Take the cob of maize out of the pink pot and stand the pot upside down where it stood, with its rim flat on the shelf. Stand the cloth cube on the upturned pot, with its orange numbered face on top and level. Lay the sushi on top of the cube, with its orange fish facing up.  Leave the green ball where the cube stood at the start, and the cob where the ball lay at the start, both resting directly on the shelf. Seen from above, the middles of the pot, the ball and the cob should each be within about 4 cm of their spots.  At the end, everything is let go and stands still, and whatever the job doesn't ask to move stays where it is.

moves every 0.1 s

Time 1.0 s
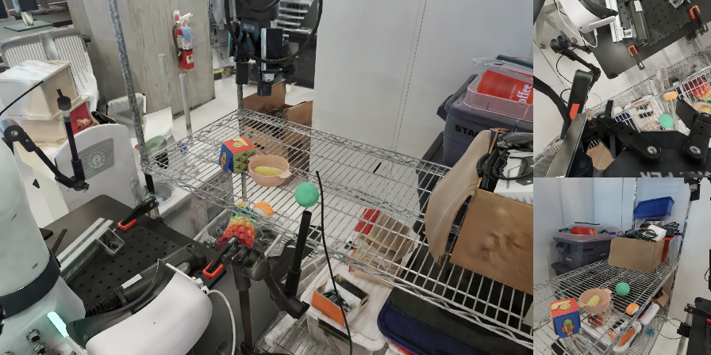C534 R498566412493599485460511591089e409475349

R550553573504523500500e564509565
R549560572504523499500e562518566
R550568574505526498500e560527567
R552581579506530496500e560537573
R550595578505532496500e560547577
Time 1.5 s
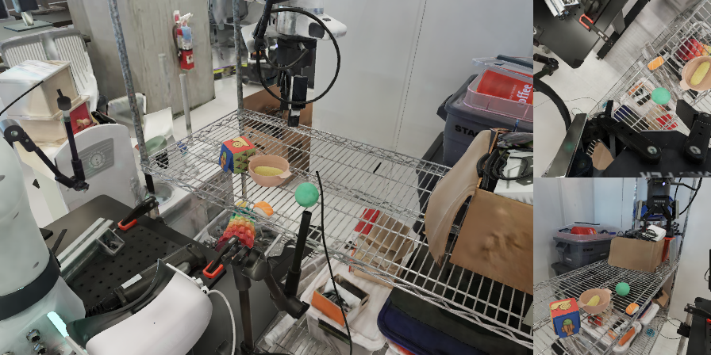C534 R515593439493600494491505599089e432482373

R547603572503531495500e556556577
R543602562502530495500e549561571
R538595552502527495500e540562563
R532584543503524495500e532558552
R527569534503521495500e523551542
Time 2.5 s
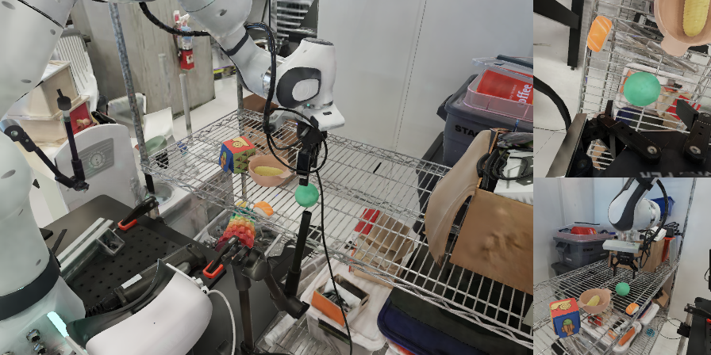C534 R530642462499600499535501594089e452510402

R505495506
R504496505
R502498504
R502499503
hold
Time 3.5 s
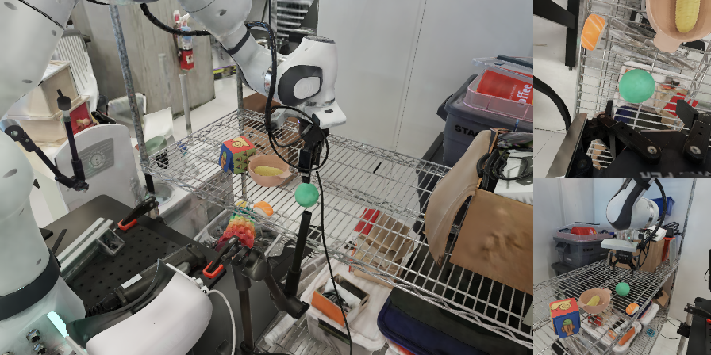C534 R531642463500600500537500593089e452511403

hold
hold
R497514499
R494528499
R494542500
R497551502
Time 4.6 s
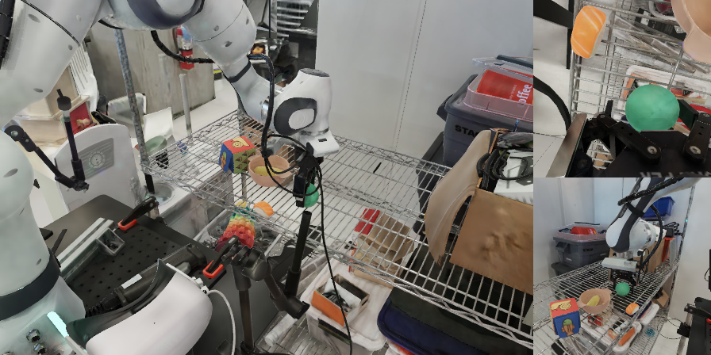C534 R529660461499600497538503593089e455521407

R504504507504499498500
R504502506503499499500
R503502506503499499500
R503502505503499499460
R502503504503499499460
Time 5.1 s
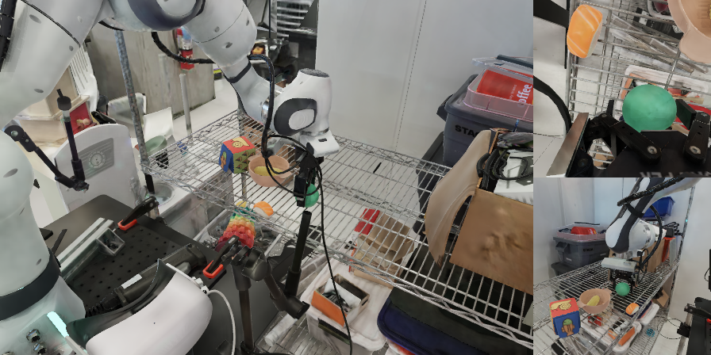C534 R529660463499600498538502593081e455521408

R502503503503499499460
R502502501502499499460
R501501500501499500460
R500501499501499500460
R499501499500499500460
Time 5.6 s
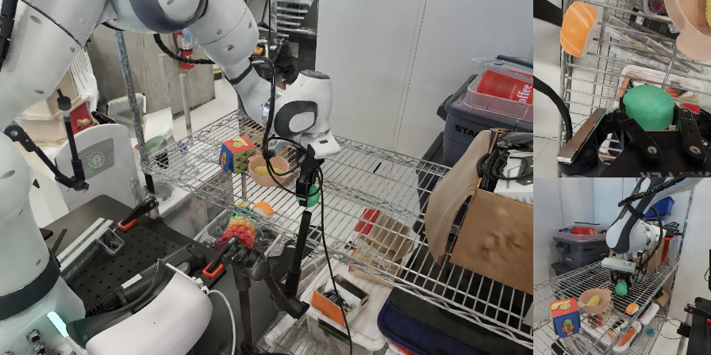C534 R530661463500600501537499593058e456522407

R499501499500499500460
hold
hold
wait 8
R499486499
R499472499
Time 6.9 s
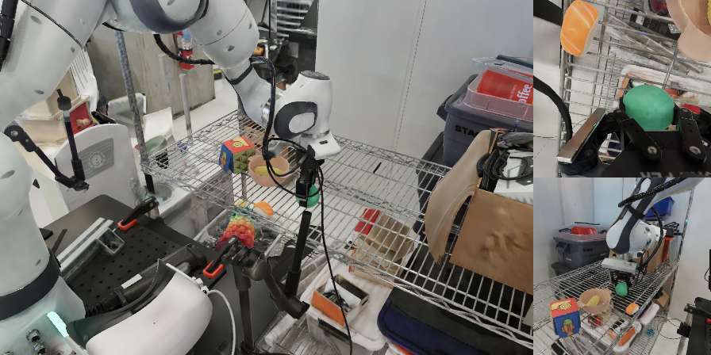C534 R530661463500600501537499593058e456521406

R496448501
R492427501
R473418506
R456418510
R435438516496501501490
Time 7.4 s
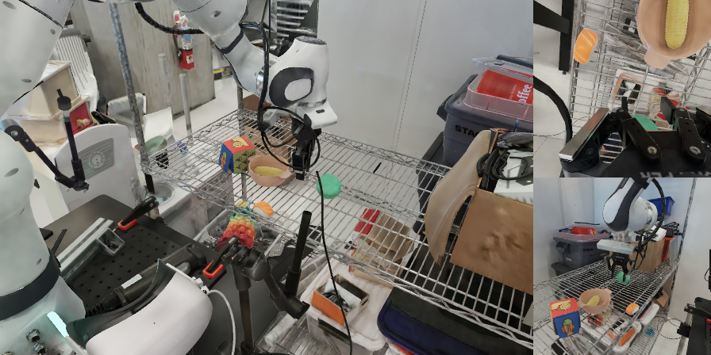C534 R525640470500600505535496593047e449510403

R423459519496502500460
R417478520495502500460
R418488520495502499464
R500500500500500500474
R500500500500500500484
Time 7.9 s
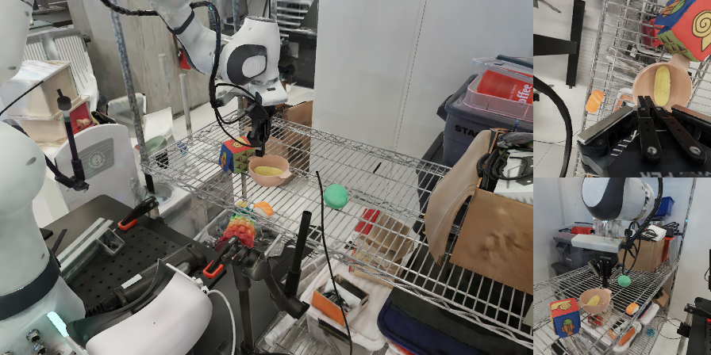C534 R499635480498600502534498594003e437501404

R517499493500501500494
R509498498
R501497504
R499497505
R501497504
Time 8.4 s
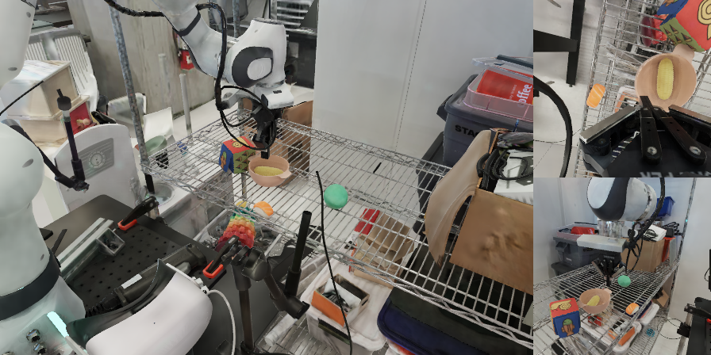C534 R501635478498600503534498594000e438501403

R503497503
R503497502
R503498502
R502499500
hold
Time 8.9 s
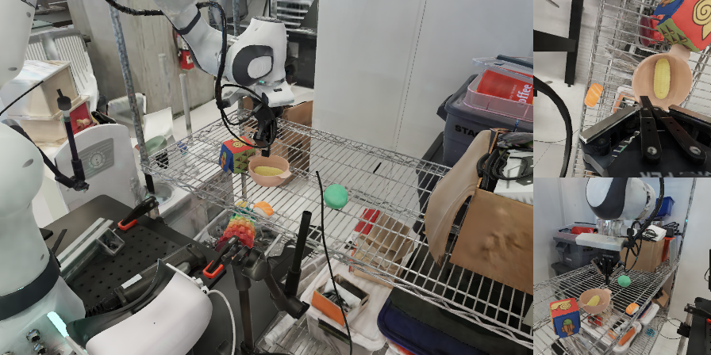C534 R502634479498600503534497594000e438501403

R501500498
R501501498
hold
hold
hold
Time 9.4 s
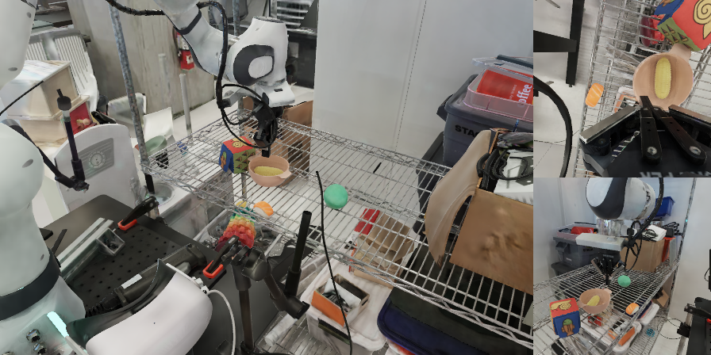C534 R502634479497600503535498594000e439502403

hold
hold
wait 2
R515499494500500499540
R530500489500500499540
R553503482499501499540
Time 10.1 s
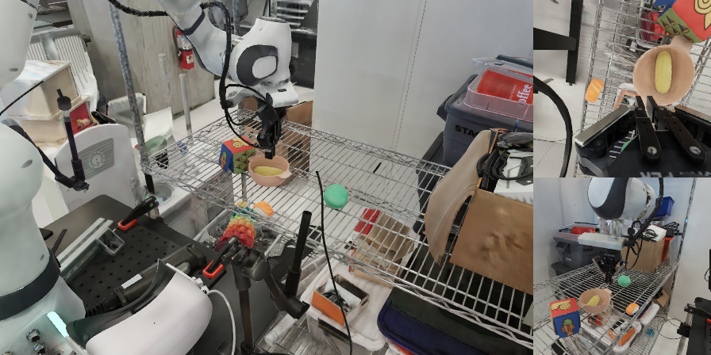C534 R507634477498600502536498593017e441503403

R570507477499500500540
R581512475499499500540
R585515475499499499540
R580516479500498499540
R574516483500498499539
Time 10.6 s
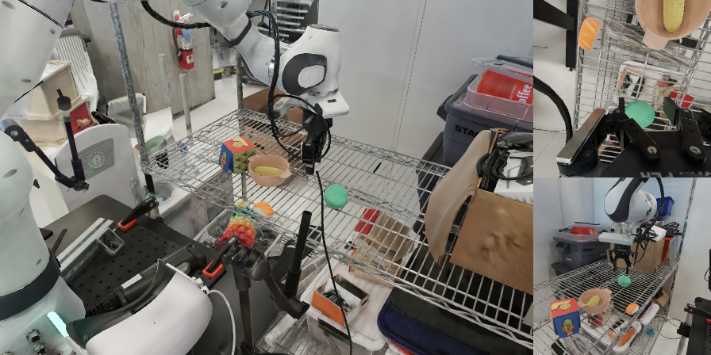C534 R536637464500600500539500592064e452511402

R556513491500497500529
R542510497501497500520
R524507504501497500510
R511504508501497500500
R503502509501497501500
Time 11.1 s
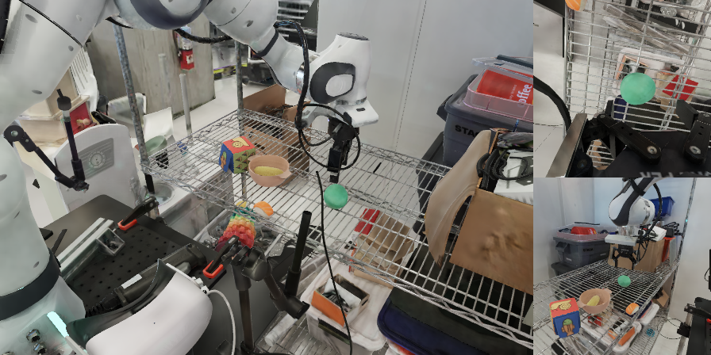C534 R549640461500600499539500592089e460519402

R500500507501497501500
R499500506501497501500
R499500505502497500500
R498501504
R498501503
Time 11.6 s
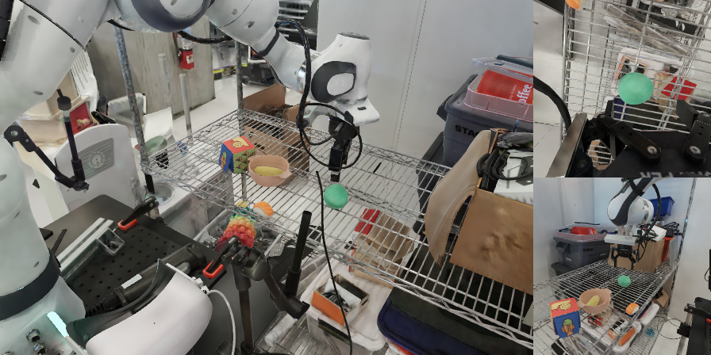C534 R549640462500600499537501593089e460520402

R498501503
R498501503
R499501503
hold
hold
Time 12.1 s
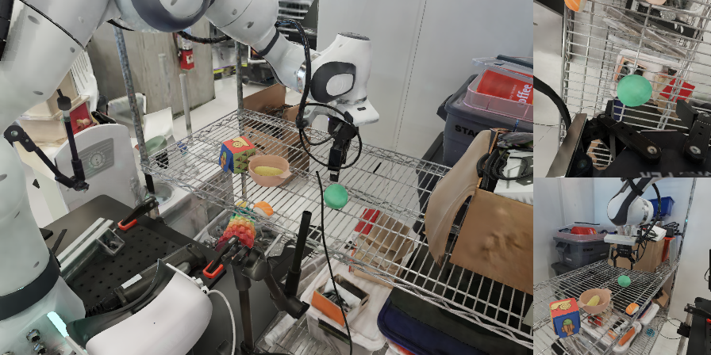C534 R549640462500600500537500593089e460520402

hold
hold
hold
hold
hold
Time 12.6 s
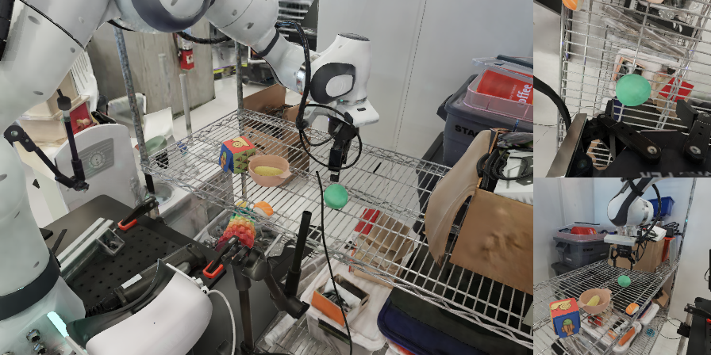C534 R549640463500600501537499593089e460521402

hold
R499499499
R499498499
R499498499
R499513496
R500528493
R500543493
R502553495
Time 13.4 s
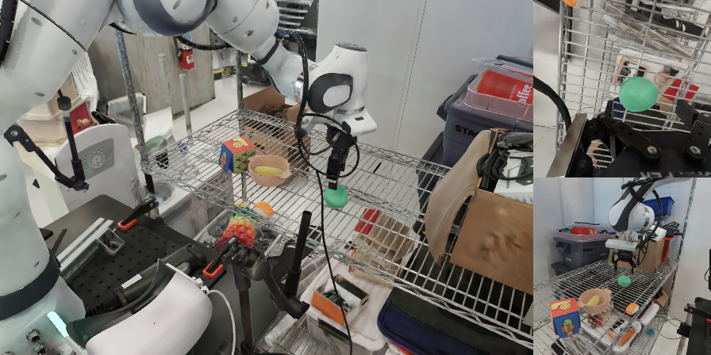C534 R548647461500600501537499593089e461522403

R503548498
R505540500
R506526503
R508516505
R508508506
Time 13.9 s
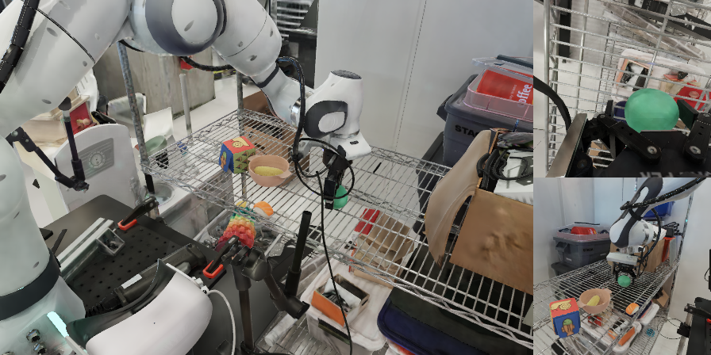C534 R547660459500600500537500593089e463529405

R508504506
R508502505
R507502505
R507503504501500501460
R506503504501500501460
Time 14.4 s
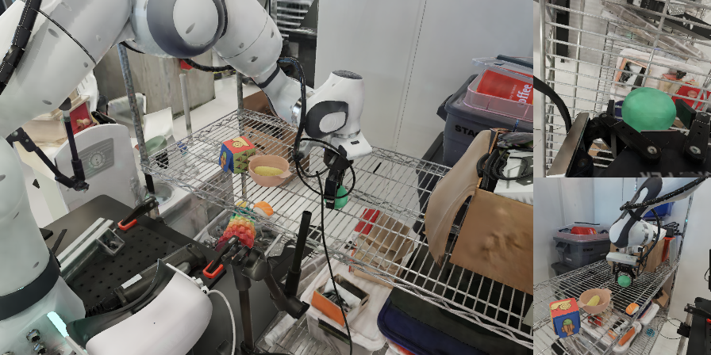C534 R548660460501600501537499593080e463530405

R505503503500500501460
R503503501500500501460
R500501501499500501460
R498501500499500501460
R497500499499500501460
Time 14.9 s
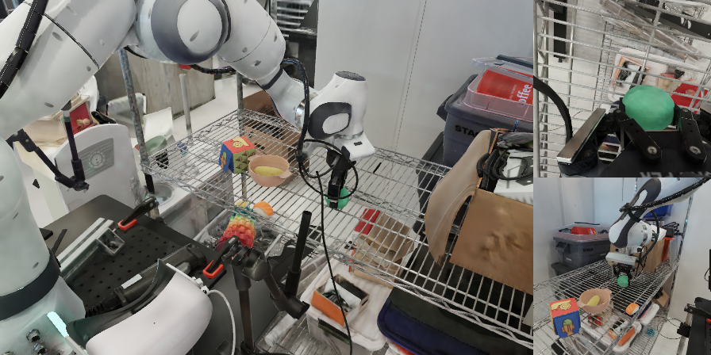C534 R550660461501600501537499593058e464532405

R498500499499500501460
R498500498
R498500498
R499500498
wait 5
R499486499
R499473499
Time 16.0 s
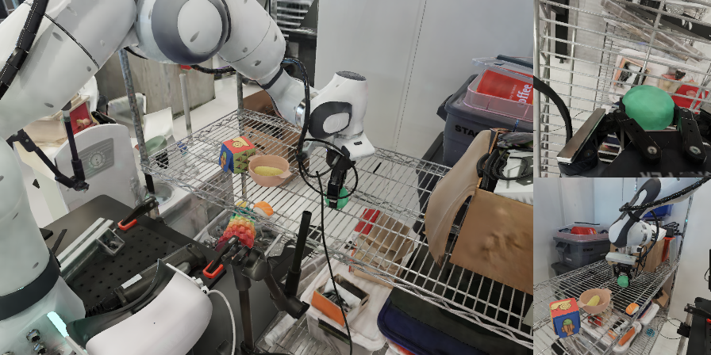C534 R549660461500600501537499593058e464531404

R495447500
R492425501
R471417507
R451419511
R428442516
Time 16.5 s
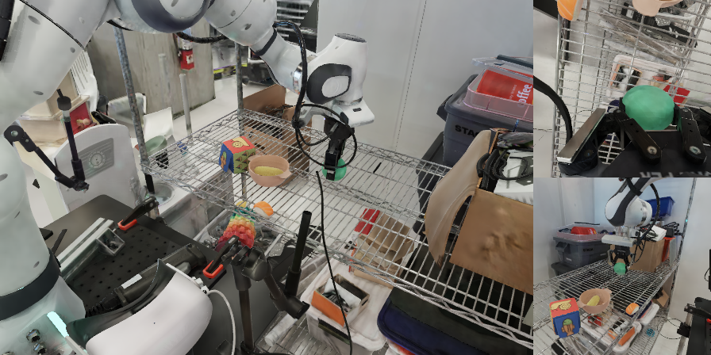C534 R544638467499600503536497593058e458519403

R413464518497501499490
R407482518497501498490
R409491517497501497490
R414493518498502496490
R418492519499502495490
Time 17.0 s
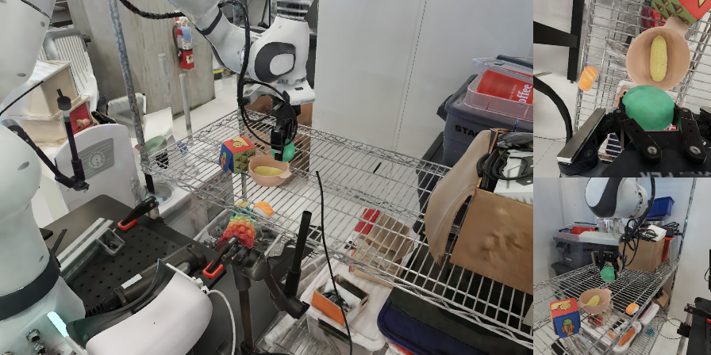C534 R510634480496600500536501593058e442506406

R420491521500502495490
R420490522501501495490
R420490523501501496490
R420490524502501496490
R421490526502501496490
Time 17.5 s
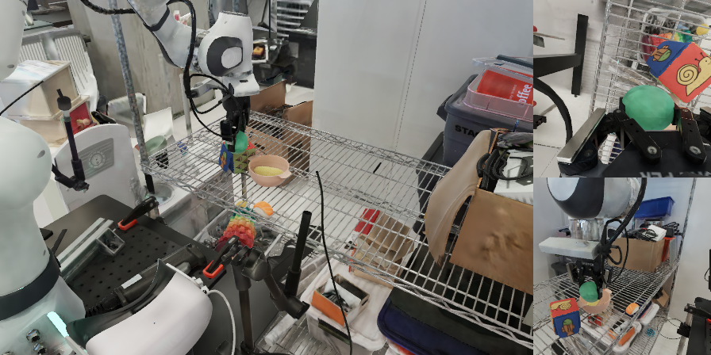C534 R478634492496600499536502593058e429502408

R422492527502501496490
R427507525502502496490
R433522524502502496490
R455542517502501496490
R475559512502501496490
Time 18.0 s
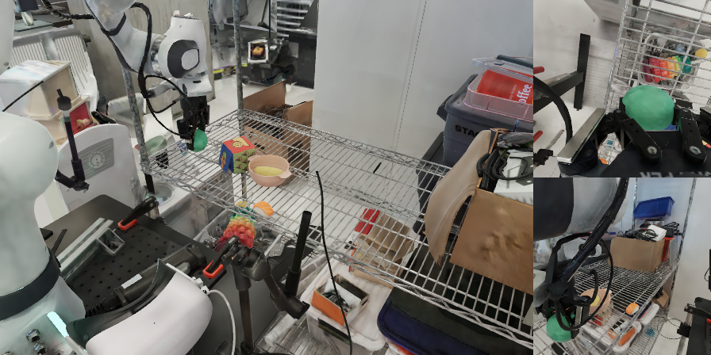C534 R450640501497600498536503593058e420504412

R495559508502501496490
R505552507503502496490
R507535510503502497490
R505522512504502498490
R504511513504502498490
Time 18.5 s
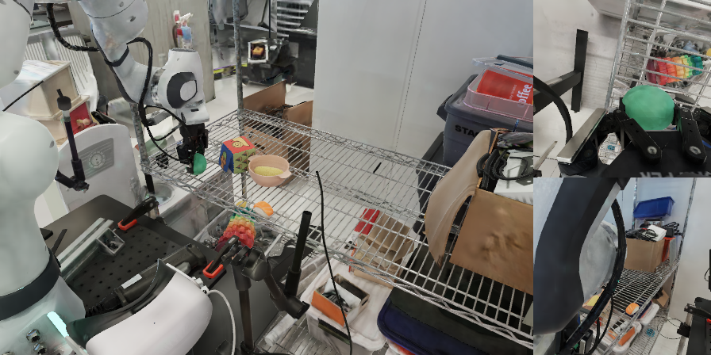C534 R449658499499600497536503593058e420513419

R503505512504502499490
R502503511504501499490
R502503511504501499490
R502502510504501499490
R502502510504501499490
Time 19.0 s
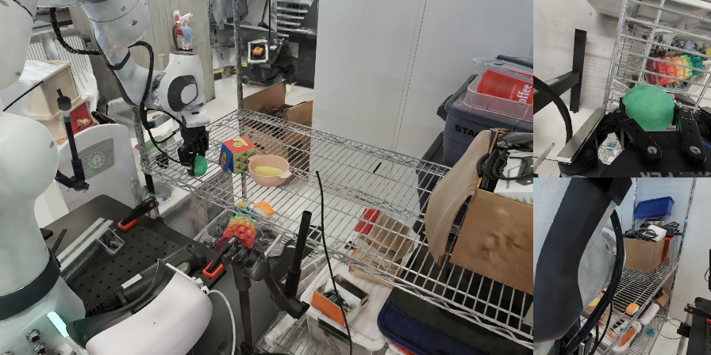C534 R449660500499600498536503593058e420515420

R502500510503501499490
R501500510503501499490
R501499509503501499531
R501499509503501499531
R501499507503502499531
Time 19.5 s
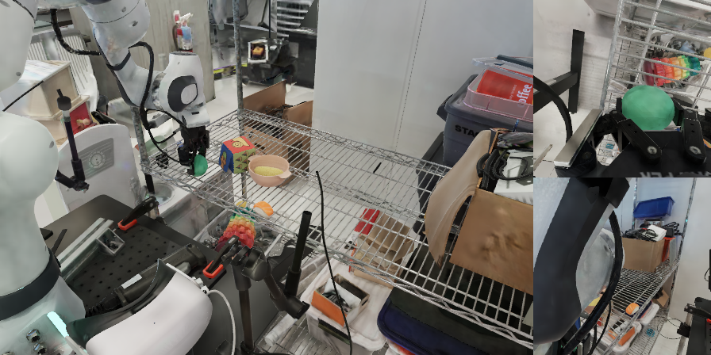C534 R449660501500600499536501593070e420515420

R501500505502501499523
R501500502501501500514
hold
hold
hold
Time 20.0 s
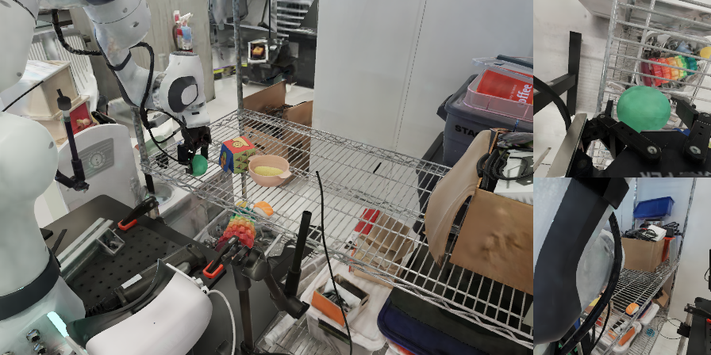C534 R449660502500600501538500593089e421515420

hold
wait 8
R501485500
R501470500
R507445498500499500500
R513425493
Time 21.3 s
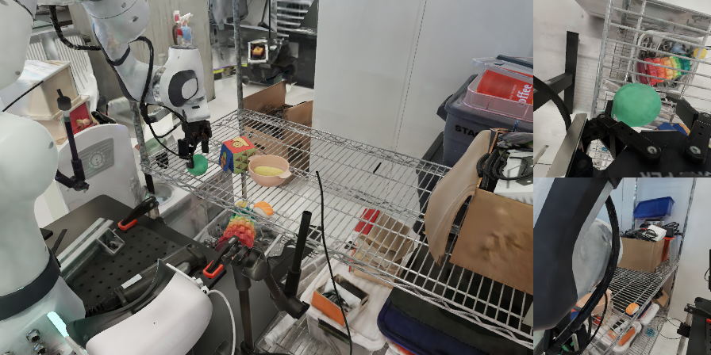C534 R451654505501600503537497593089e421513419

R535424484498498500463
R553432476497497501463
R569459470497496501466
R578484468497495502477
R581503471497494502487
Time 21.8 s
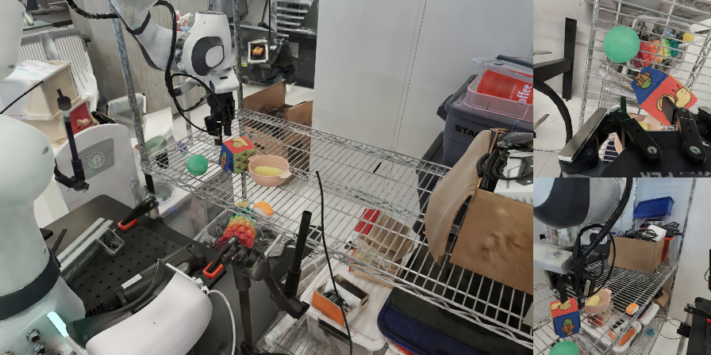C534 R474635500502600503536496593054e428504411

R580511476497494502500
R573514484497494502500
R566514490498494502500
R547512496498495502500
R531509500498496502500
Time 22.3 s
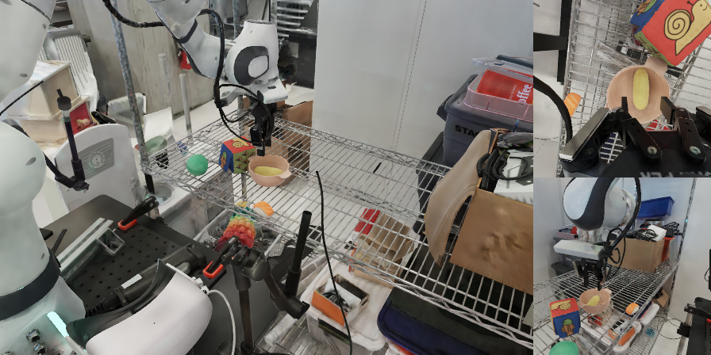C534 R502639492502600502533497594052e439510410

R513505503498496503500
R501502504498497503500
R496500503499497503500
R495499502499497503500
R494499501499497503500
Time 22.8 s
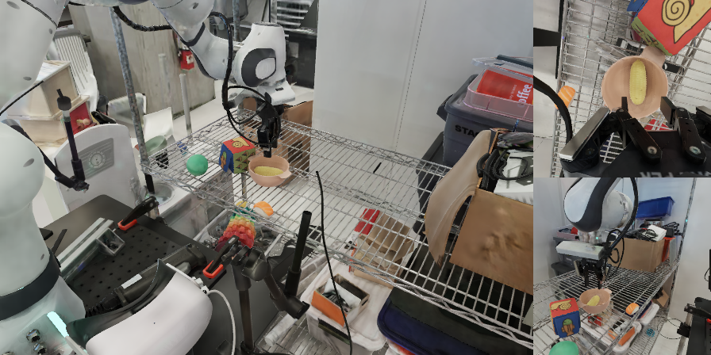C534 R505640493502600501532498595052e441513411

R494499500499497503500
R495499501
R496500501
R497500501
hold
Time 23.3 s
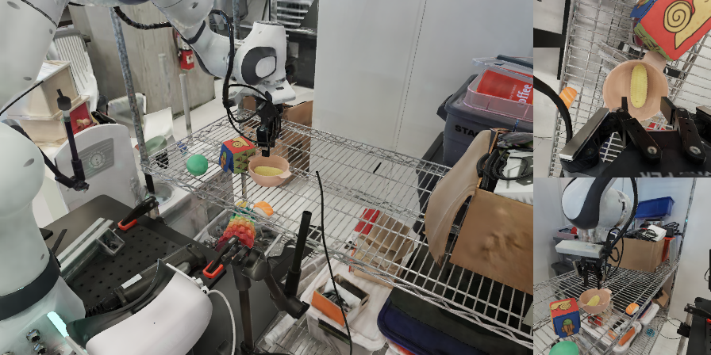C534 R504640493500600501529499596052e441513411

hold
hold
R502500499
hold
hold
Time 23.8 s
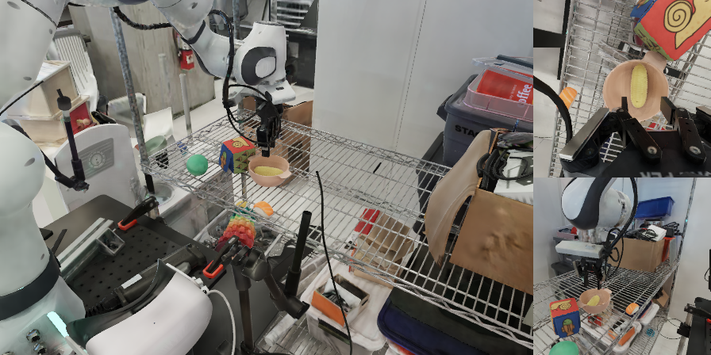C534 R504640493500600501530500596052e441513412

hold
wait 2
R500515500
R501530499500499499500
R502544499
R503553502
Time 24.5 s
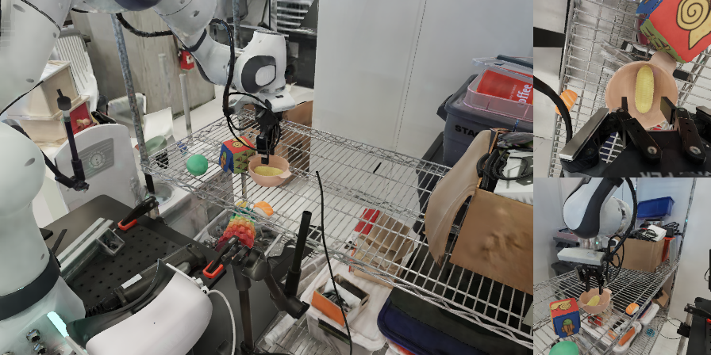C534 R503647492499600499529502596052e442516413

R504547505
R504538507
R504525508
R503515509503500499500
R502507509503500499500
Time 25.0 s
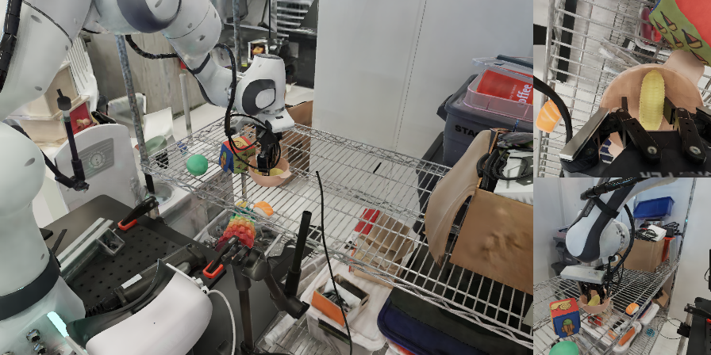C534 R504660491500600497529502596052e444524417

R502503508503500500500
R501501507503500500500
R501500506503500500500
R501501505503500500460
R500501504503500500460
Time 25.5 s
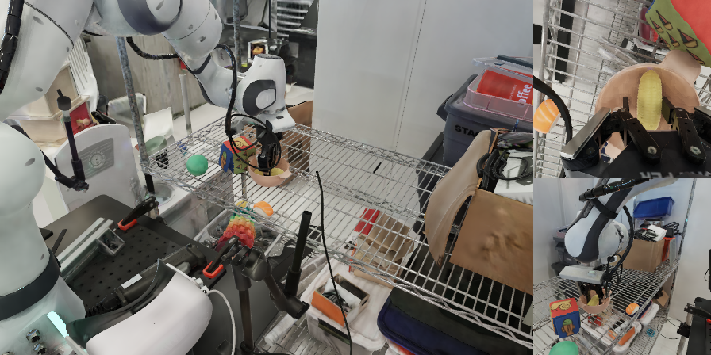C534 R504660492500600498529502596044e444525417

R500501504503500500460
R500501502502500500461
R500501500501500500471
R500501499501500500476
R499501499500500500476
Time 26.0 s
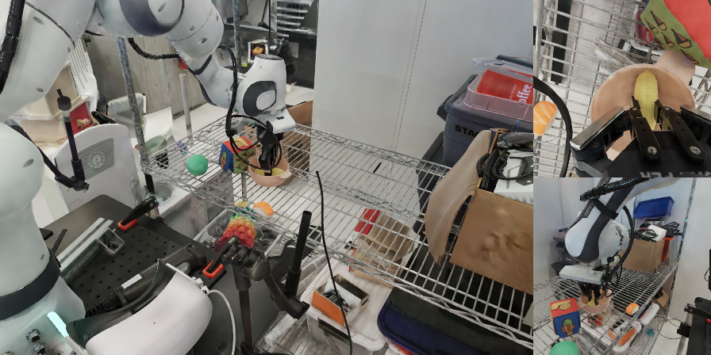C534 R505660493500600501529499596024e445525417

R499501498500500500476
R499501498
R499501498
R499501498
R499501498
R499501498
R499500498
R499500498
R499500498
R499500498
R499500498
R499500498
R499500498
R499486498
R499472498
R501447495500502500490
R502424492499505500490
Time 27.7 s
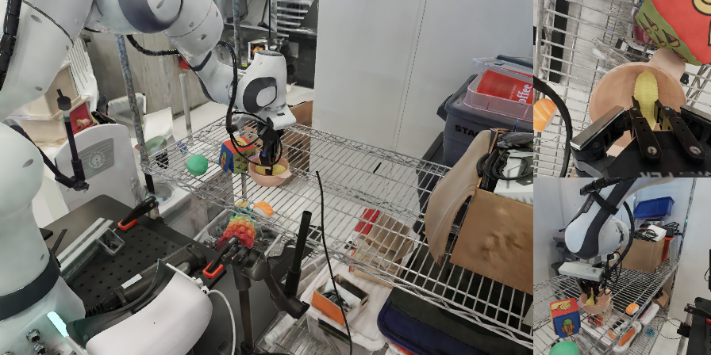C534 R506655495501600502529497596024e444522415

R512415475498511500490
R521414458497516501490
R533436440497521501490
R539457429497523502490
R541487425497525503490
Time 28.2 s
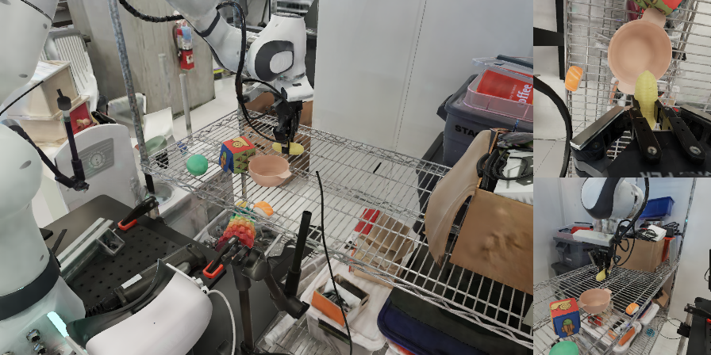C534 R519633481503600503546496589024e444509407

R541508427497526503490
R530534445498525503490
R521552463499523501490
R511558484500519500490
R505558497499515499490
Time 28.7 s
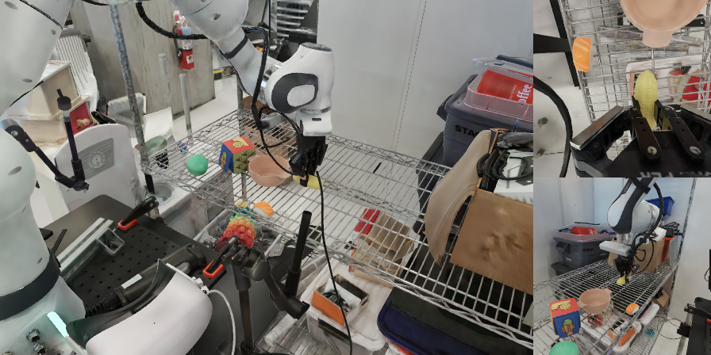C534 R529647461500600501567500574024e450512404

R503545505499510499490
R504532509500507499490
R506517512501505499490
R507509512501504499490
R507504511501503499490
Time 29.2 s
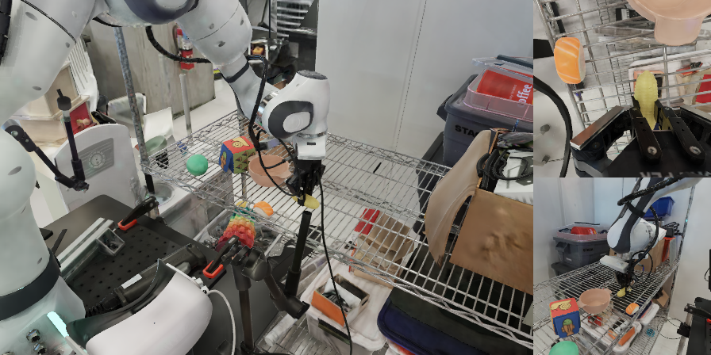C534 R528660460500600500571500570024e453520408

R507502510
R506500509
R505499509
R505498508
R505497508
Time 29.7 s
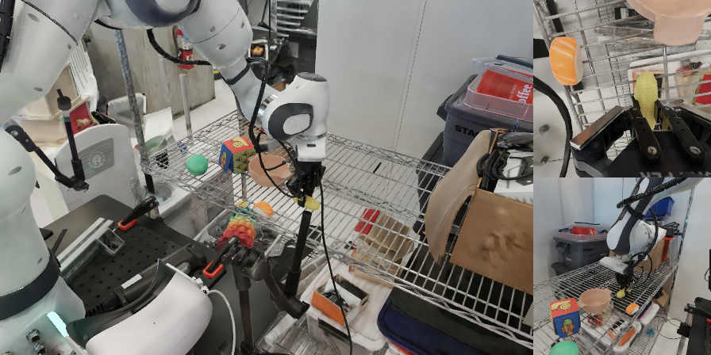C534 R528661461501600500571500570024e453521409

R505497508501503500523
R504497507500502500523
R503498504500502501523
R501500501499501501515
R499500499499500501506
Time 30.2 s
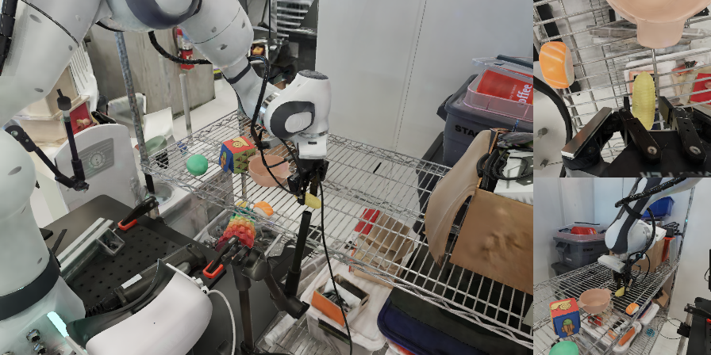C534 R530661463502600501573498569047e453522409

R498500498
R498499498
R499499498
R500499498
R500499498
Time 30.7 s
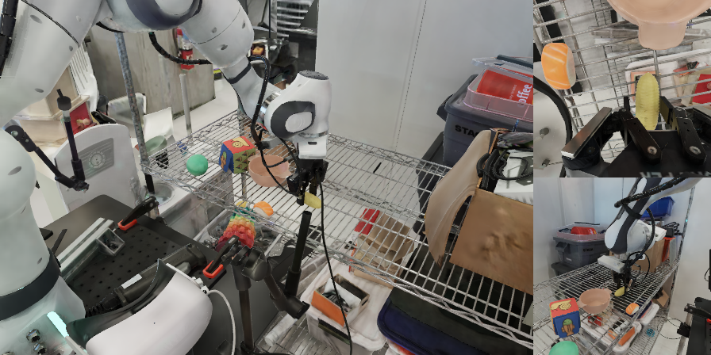C534 R530661463501600500573499569047e453521409

R500499498
R500499498
R500499498
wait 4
R499483499
R499468499
R498442500508503510500
R495422501515506520500
R491412501526507531519
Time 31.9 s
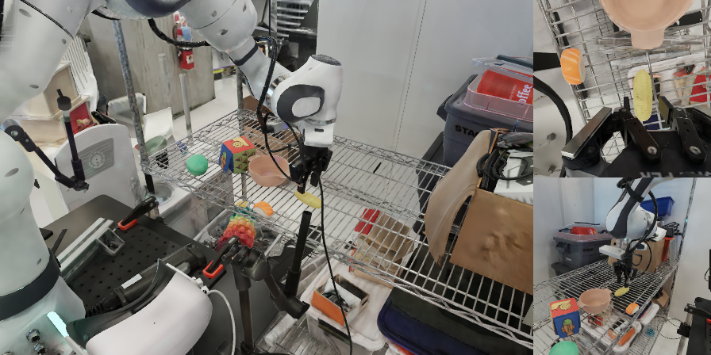C534 R529648463490599507576503565048e455516403

R491409501534506537519
R481440504539502538516
R472473508542500536507
R475515522542497531500
R484544535541496526500
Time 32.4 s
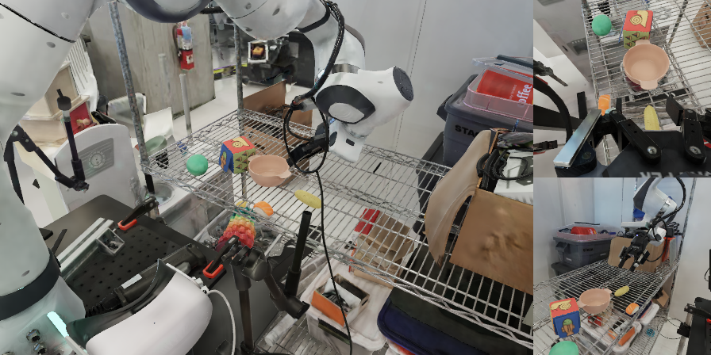C534 R521629463449570550574507567066e468513384

R496550538531497517500
R506546536521499511500
R510528527512500505500
R511510520506501502500
R511498514503501500500
